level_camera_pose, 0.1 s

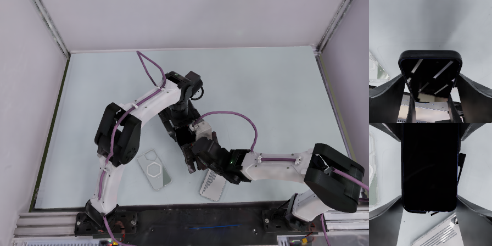R 24 908 373, -42 66 62, 87 10 48, 74. L -19 900 457, -1 100 -1, 89 2 46, 75. Camera 972, -2 87 48, 100 2 0
R506727343458566562587510548074 L495725364499600499589502546075

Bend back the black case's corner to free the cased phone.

R506727343462567564588506546058 L495725364498600498589502545058
